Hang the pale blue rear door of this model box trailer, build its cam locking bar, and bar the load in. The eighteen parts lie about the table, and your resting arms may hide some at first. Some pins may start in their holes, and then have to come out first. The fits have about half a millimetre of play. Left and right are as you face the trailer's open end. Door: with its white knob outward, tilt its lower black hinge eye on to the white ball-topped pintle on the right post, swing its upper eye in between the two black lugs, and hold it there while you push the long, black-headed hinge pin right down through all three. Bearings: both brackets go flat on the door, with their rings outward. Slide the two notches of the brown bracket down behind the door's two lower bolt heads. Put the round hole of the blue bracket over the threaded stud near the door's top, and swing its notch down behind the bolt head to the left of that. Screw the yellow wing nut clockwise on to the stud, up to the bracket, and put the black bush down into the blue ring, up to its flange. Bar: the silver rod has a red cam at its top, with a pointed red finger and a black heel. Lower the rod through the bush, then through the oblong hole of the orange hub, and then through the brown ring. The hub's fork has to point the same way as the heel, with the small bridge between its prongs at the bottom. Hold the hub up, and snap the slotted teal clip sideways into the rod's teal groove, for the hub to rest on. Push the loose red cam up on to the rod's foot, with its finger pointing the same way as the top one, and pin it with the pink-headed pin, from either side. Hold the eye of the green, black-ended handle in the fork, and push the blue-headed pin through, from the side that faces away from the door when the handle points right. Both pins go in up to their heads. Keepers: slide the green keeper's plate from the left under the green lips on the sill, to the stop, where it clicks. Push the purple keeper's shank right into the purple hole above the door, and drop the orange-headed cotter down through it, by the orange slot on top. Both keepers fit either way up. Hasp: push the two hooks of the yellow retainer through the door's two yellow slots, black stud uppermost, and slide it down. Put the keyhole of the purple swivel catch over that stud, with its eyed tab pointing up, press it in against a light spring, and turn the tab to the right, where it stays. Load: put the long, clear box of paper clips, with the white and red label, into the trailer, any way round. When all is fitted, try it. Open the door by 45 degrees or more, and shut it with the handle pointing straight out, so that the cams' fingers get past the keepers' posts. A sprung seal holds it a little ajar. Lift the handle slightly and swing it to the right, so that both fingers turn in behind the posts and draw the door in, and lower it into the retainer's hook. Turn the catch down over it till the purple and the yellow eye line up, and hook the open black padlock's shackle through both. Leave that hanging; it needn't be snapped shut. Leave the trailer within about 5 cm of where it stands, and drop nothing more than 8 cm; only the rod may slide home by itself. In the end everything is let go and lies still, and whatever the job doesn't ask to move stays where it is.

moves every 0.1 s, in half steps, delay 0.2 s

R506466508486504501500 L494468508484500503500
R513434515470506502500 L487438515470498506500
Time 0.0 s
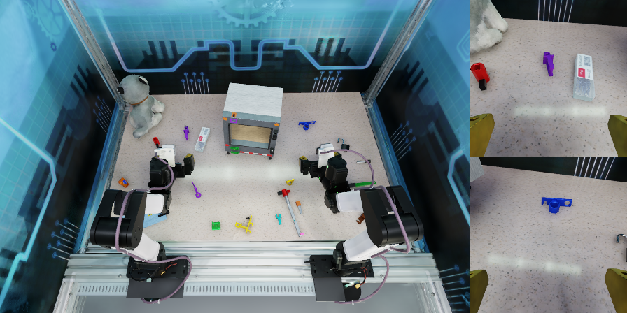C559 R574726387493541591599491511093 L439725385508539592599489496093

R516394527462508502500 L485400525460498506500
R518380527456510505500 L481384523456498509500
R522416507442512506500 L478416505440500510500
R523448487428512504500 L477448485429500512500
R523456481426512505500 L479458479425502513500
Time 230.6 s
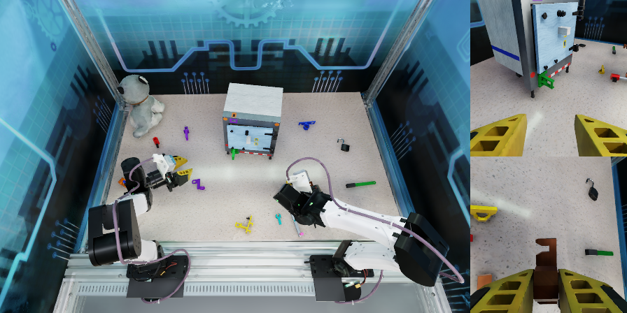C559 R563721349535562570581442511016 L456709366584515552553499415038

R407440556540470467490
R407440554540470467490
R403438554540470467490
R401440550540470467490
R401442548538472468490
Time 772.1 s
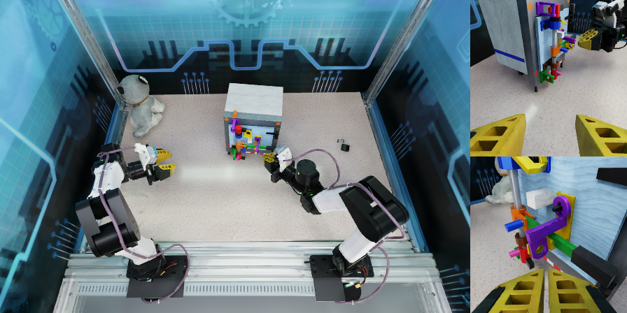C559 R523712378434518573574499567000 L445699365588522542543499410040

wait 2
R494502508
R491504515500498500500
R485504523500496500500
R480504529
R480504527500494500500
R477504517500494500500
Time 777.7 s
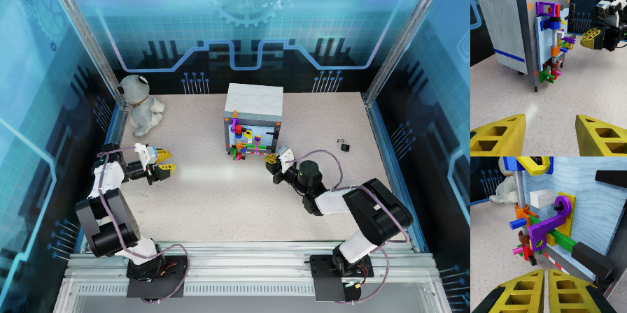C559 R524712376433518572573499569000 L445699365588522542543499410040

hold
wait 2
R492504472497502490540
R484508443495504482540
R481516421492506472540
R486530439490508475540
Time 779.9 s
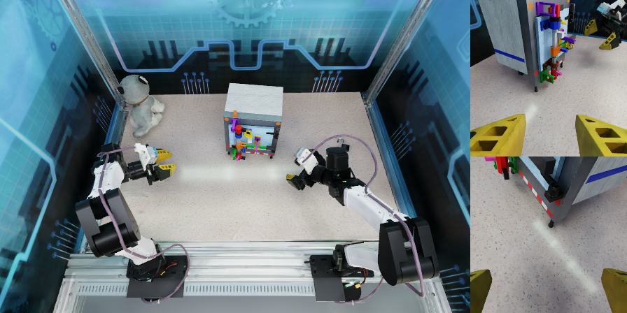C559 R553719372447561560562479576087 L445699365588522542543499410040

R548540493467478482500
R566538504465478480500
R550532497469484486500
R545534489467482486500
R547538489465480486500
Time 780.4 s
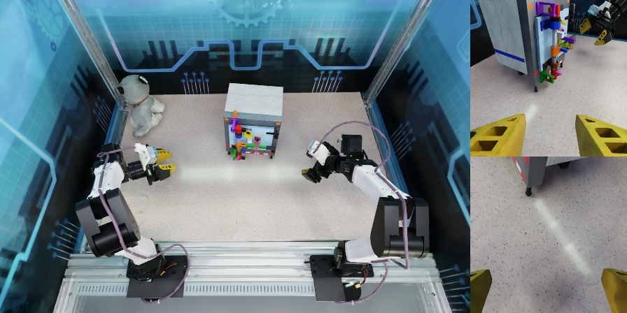C559 R569722379454573550553477581087 L445699365588522542543499410040

R566538500463482484500
R552534493467486488500
R548534491467486488500
R552536493465486488500
R569538508463486488500
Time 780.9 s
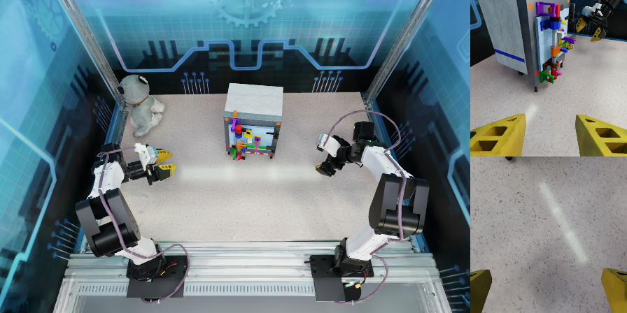C559 R579724384458581541544479587087 L445699365588522542543499410040

R554538495465490490500
R548536493466490494500
R544534495464490496500
R557534513466490498500
R544534497468494500500
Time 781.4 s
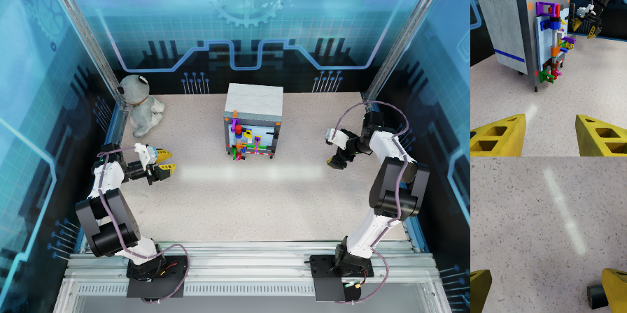C559 R590726391462586534539481590087 L445699365588522542543499410040

R540536492466492502500
R536532498464492506500
R547532517466492506500
R532536496466494508500
R525540482465494510500
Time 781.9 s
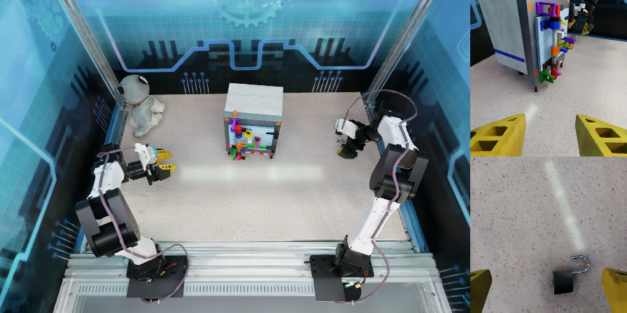C559 R602726403464588531535482592087 L445699365588522542543499410040

R515538479463494510500
R517536491465494510500
R515540483465496512500
R508542471463496512500
R502540462463498512500
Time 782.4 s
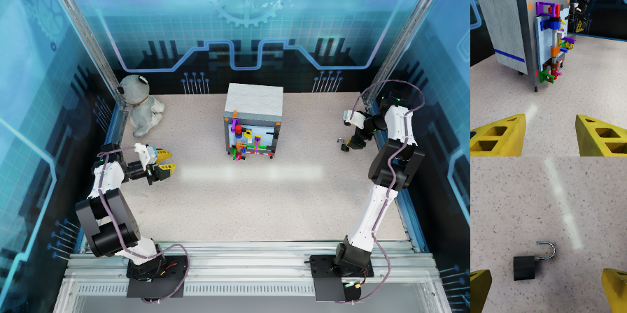C559 R611727412464589529532483593087 L445699365588522542543499410040

R489544457465498512500
R477548451467498512500
R473552452467498512500
R471556458469498512500
R469562458469498512500
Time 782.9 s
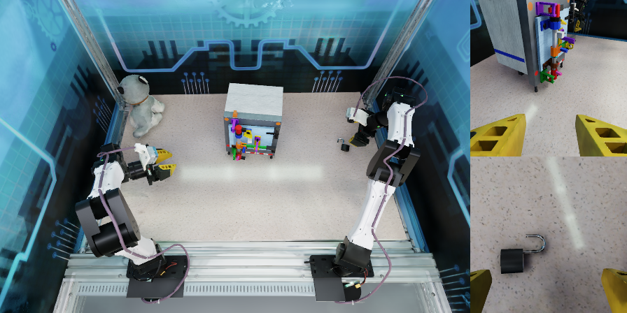C559 R614727415463589526531485594087 L445699365588522542543499410040

R469564460469498512500
R473562460469498510500
R476556461471500510500
R478554461473500510500
R478552461473500510500
R478548463473500510500
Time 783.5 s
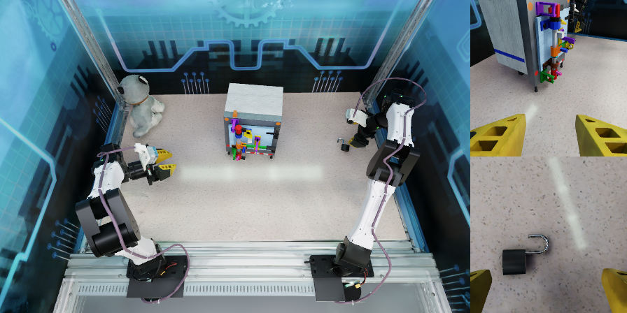C559 R614729414462589525531487594087 L445699365588522542543499410040

R480540467476500507500
R480530469478498507500
R484510475484500505500
R491500481488500503500
R497494490
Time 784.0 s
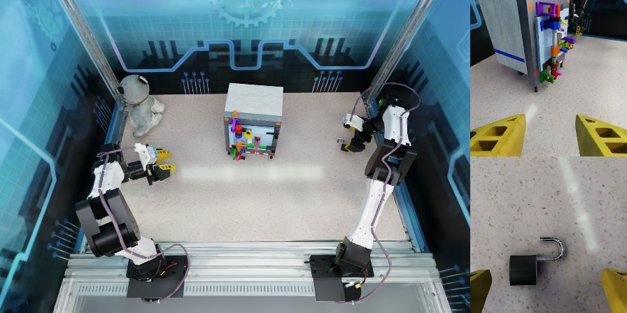C559 R612736411459590517530496595087 L445699365588522542543499410040

R502492496
R502494502
R502496504
R502496504
R502498504
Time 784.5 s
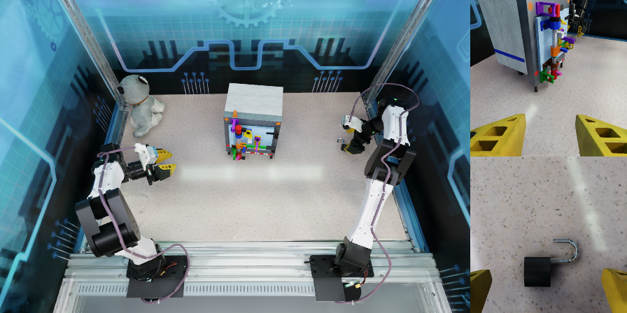C559 R611736409458590513530501595087 L445699365588522542543499410040

hold
hold
R494516504502502500500
R490528505502504500500
R486536507
R487526513506504500500
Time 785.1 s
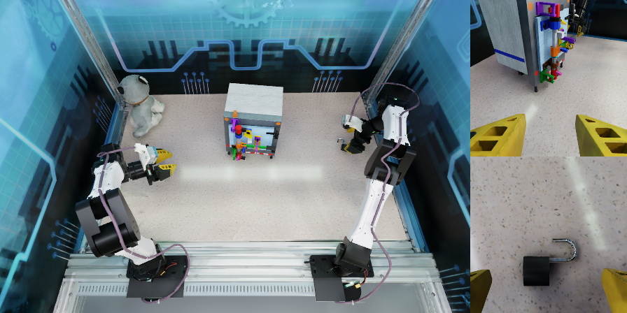C559 R611737409458590512531501595087 L445699365588522542543499410040

R491510521512504497500
R493506518512504497500
R493500516512502497500
R493498516512502497500
R491502515510500497500
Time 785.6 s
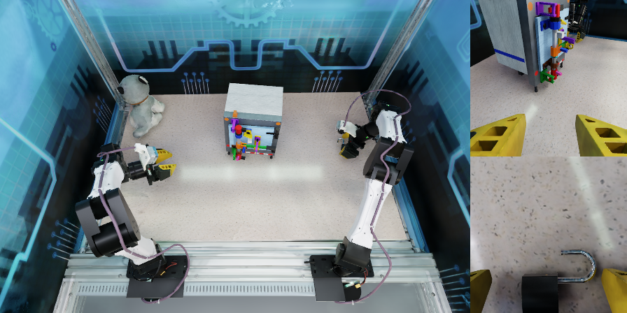C559 R608744408458590511533504594087 L445699365588522542543499410040

R491504513508500498500
R491504509506500498500
R492504504
R492502502
R492502500
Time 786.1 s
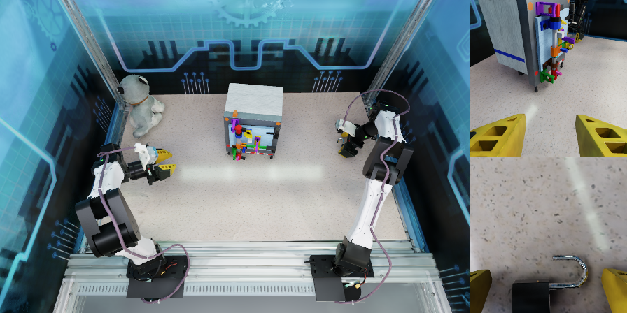C559 R608744410459590514534501594087 L445699365588522542543499410040

R494502500
R494502500
R494502500
R494502500
R496502500
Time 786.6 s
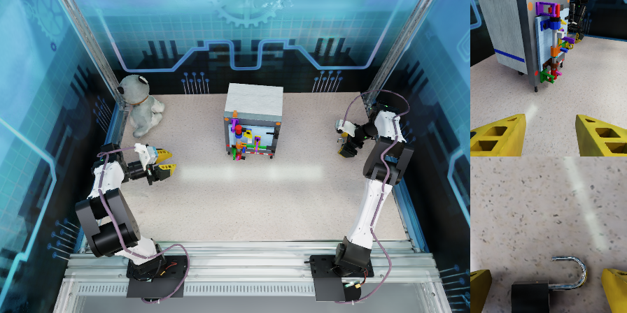C559 R608745410459590515534500594087 L445699365588522542543499410040

hold
hold
hold
R498502500500498500460
R498502500500498500460
R502502500500498500460
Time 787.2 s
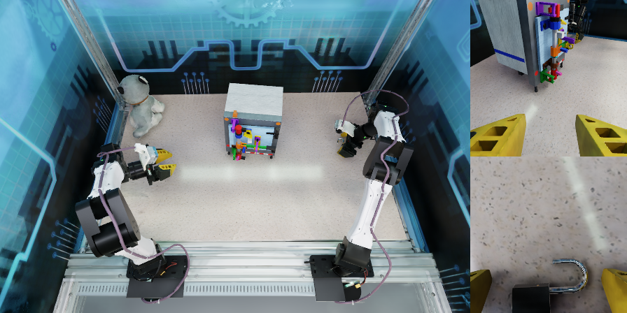C559 R607745410459590515534500594078 L445699365588522542543499410040

R506502500500500500460
R506502500500500500460
R506502500500500500460
R506502500
R506500500
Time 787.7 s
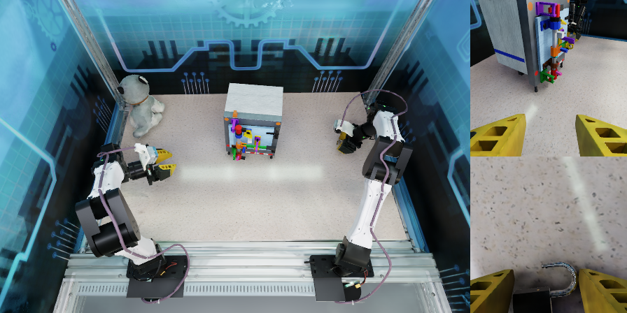C559 R606745411459590515534500594050 L445699365588522542543499410040

R504500500
hold
R498472496502500500490
R494444494
R471436478510510499490
R452426461516516499490
R435418450524524501490
R454420495530520498490
R457420517540524496490
R455428515542528497490
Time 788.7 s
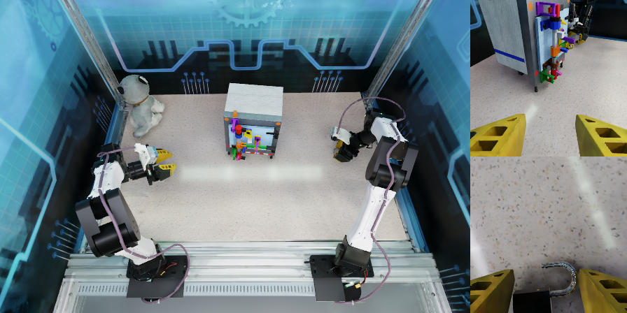C559 R597741397459590515539502592050 L445699365588522542543499410040

R441432488540530500490
R454428505538524500490
R457420517542526499490
R457422517546530499490
R445428491542532499490
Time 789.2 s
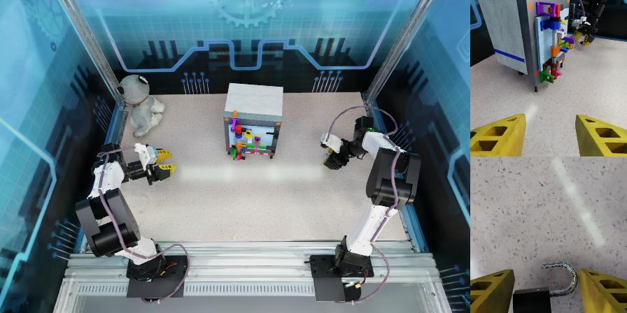C559 R588738391463589528547491588050 L445699365588522542543499410040

R456428505538526502490
R459422515542526501490
R459424513544530503490
R447426491544534503490
R456426505540526504490
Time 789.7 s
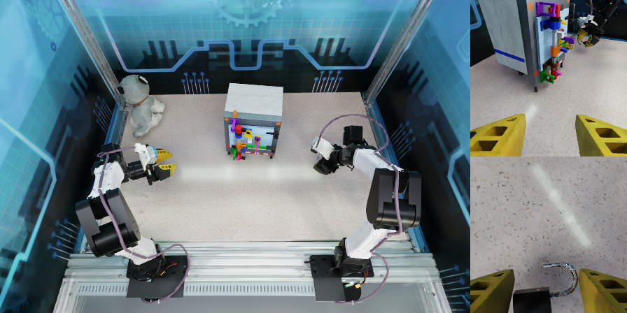C559 R578733383471585545558479578050 L445699365588522542543499410040

R459420511542530505490
R456420509544534505490
R447422491546536505490
R456424501543528507490
R464420506545534509490
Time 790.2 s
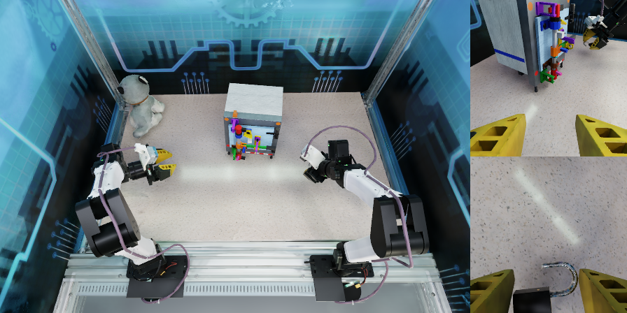C559 R565730374479580556564468570050 L445699365588522542543499410040

R464418504545538511490
R449416489547540511490
R460420498543532513490
R466420502545538517490
R466422498545542519490
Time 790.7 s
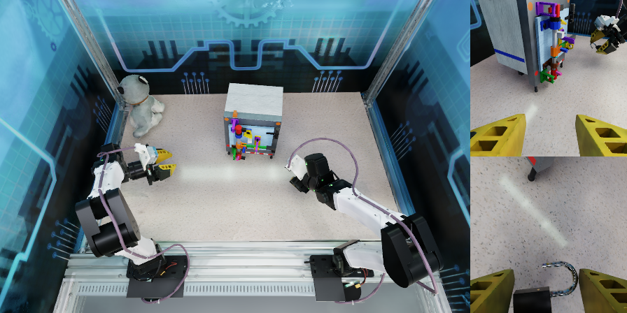C559 R554726367485573566568459561050 L445699365588522542543499410040

R449418485549542519490
R435416490552544531490
R438418500555550541490
R463428516546546539490
R464432526545542545490
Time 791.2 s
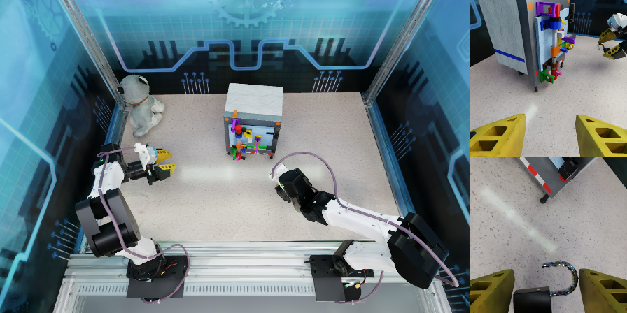C559 R543721360494562578573449546050 L445699365588522542543499410040

R456424535545538553490
R442426542548534561490
R432428542548528567490
R433424550548528571490
R433420552549526575490
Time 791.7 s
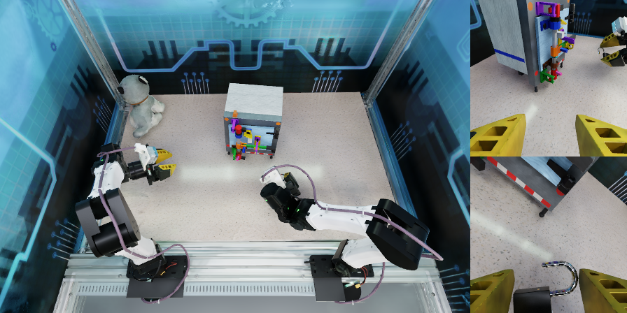C559 R536723360501550587583452527050 L445699365588522542543499410040

R431420550547524575490
R431420548547522577490
R435418554547520577490
R443420556545520573490
R459418547538518564490
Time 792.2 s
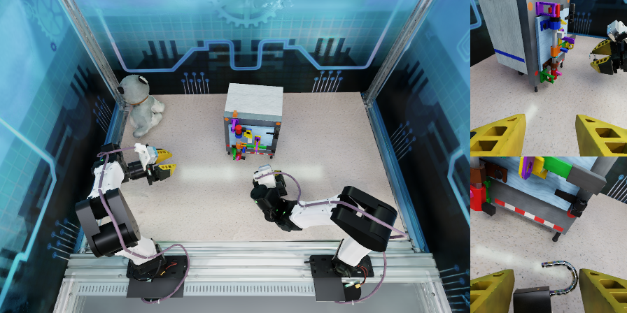C559 R525724367499534594595471511050 L445699365588522542543499410040

R470416542531514556490
R480418541529512548490
R487428543525510543490
R495438542520510535490
R496440536518508531490
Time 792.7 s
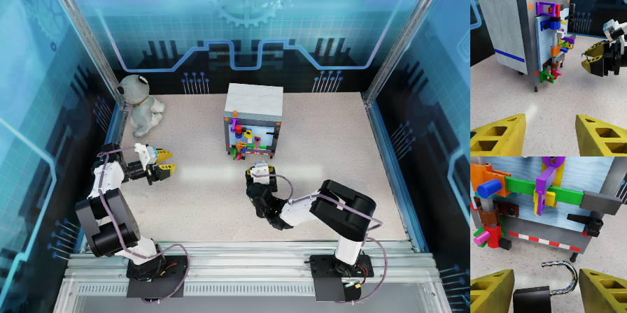C559 R519721373498525597599486505050 L445699365588522542543499410040

R490440535518504529490
R488442533516502527490
R488444535516502527490
R486444531516500525490
R483446525516500525490
